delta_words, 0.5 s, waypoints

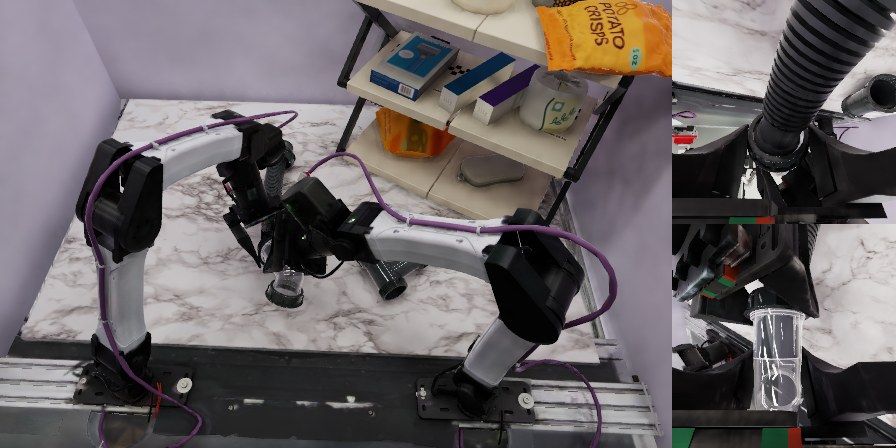R -98 751 457, -56 74 38, 83 53 19, 50. L -115 769 501, 22 91 -35, 87 -2 49, 67. Camera 871, 0 81 59, 100 0 0

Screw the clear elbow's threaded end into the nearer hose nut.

R right 1 up 17 away 4 tipnear 7 cw 8 tipleft 17 close 41 L up 15 near 7 tipnear 2 cw 1 tipright 1 close 41
